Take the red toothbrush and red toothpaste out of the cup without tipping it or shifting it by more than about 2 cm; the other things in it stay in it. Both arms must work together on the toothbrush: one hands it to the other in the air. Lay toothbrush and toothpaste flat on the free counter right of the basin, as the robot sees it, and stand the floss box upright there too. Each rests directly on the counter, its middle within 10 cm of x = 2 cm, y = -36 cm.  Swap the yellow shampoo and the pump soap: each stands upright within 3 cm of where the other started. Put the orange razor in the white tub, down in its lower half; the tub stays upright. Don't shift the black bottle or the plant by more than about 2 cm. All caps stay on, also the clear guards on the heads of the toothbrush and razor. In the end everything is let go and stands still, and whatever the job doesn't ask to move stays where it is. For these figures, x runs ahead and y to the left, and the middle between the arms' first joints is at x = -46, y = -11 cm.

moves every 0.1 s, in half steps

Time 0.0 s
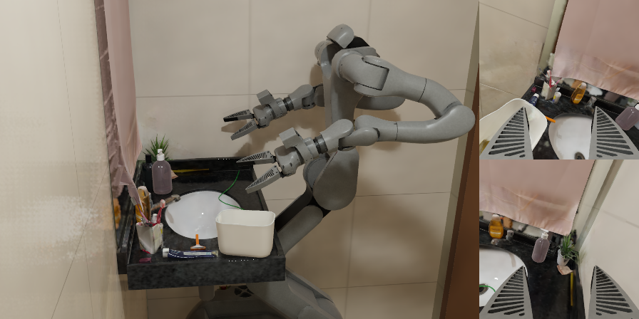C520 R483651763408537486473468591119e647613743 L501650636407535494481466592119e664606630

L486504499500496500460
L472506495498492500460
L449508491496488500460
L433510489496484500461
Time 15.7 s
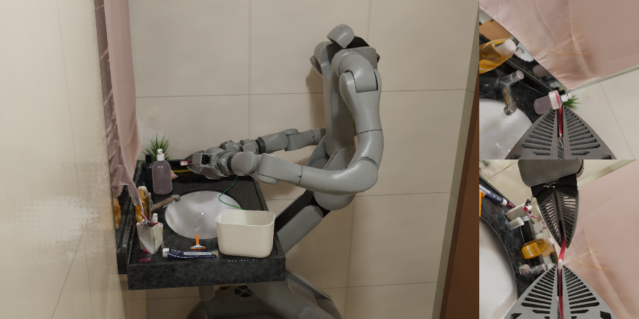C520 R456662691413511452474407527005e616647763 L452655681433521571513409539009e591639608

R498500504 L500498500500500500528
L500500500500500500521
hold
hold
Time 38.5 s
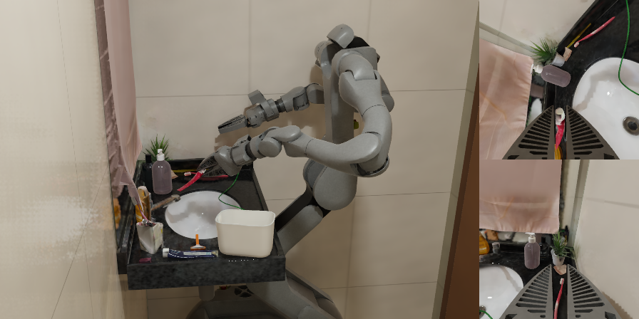C520 R475654770408537491486488598024e643626762 L467669695432551552561579504018e583611588

L505504569481520512490
L505506569481520510490
L503506569481520510490
L505508569479520512490
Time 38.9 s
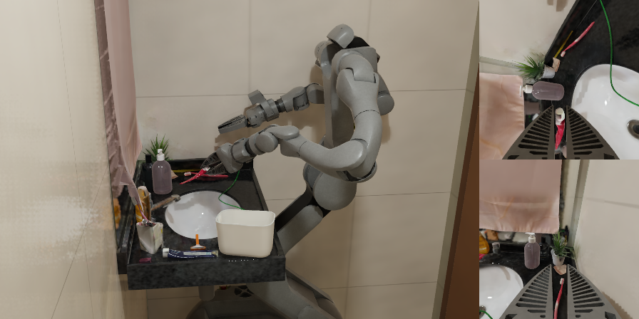C520 R475654770408537491486488598024e643626762 L471673709436555554555582483018e574618593

L507508571479520512490
L506508573481520510490
L507510571481520510490
L507510571479520510490
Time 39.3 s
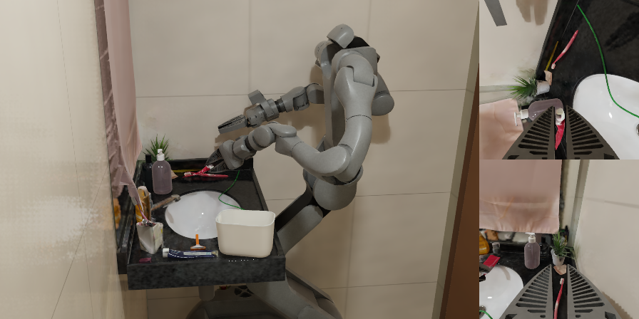C520 R475654770408537491486488598024e643626762 L474677722440559554546581463018e565625600

L506512573479520510490
L506510573481520512490
L508512573479522512490
L511514572479522510490
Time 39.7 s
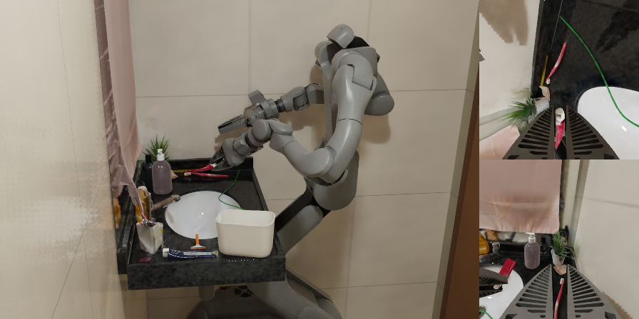C520 R475654770408537491486488598024e643626762 L477682736444563553535576446018e556630610

L507514571479520510490e458520558
L505518571481518510490e461520562
L508524573483518508490
L503532569485516506490
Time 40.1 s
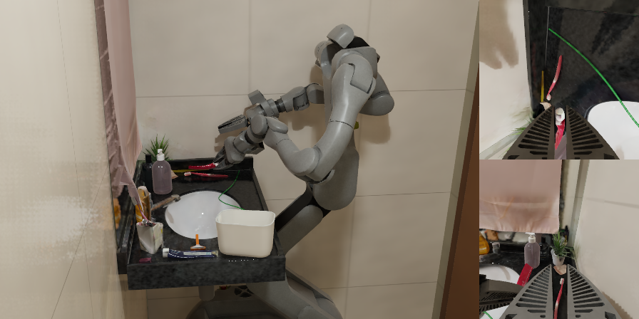C520 R475654770408537491486488598024e643626762 L479687749447567552523570432018e548633621

L497536564485514506490
L492542557489510505490
L488546553491508505490
L490546541494506503490
